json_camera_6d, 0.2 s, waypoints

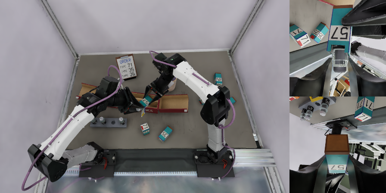R 17 16 846, -46 65 60, 72 67 -17, 36. L -28 51 796, 70 5 71, 61 -56 -56, 30. Camera 965, -5 -49 -87
{"right": {"position": [0.017, 0.016, 0.846], "rotation": [0.514, -0.355, 0.781, 0.724, 0.668, -0.172], "gripper": 0.036}, "left": {"position": [-0.028, 0.051, 0.796], "rotation": [-0.367, -0.829, 0.422, 0.608, -0.558, -0.565], "gripper": 0.030}}

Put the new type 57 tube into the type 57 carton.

{"right": {"position": [0.014, 0.017, 0.845], "rotation": [0.502, -0.346, 0.792, 0.724, 0.670, -0.167], "gripper": 0.024}, "left": {"position": [-0.029, 0.052, 0.797], "rotation": [-0.365, -0.829, 0.424, 0.613, -0.557, -0.561], "gripper": 0.019}}
